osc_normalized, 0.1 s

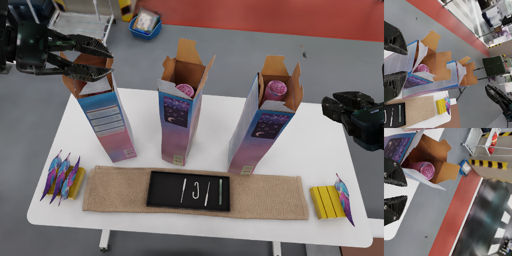R 488 -325 501, 81 6 -58, 25 -93 26, 15. L 557 158 514, 21 -87 -45, -96 -9 -28, 29. Camera 156 2 937, 50 -5 -86, -1 -100 5

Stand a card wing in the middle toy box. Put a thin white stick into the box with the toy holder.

[-0.052, -0.072, -0.069, -0.133, -0.006, 0.096, 0.66, -0.074, -0.074, -0.058, 0.059, -0.046, -0.071, 0.54]
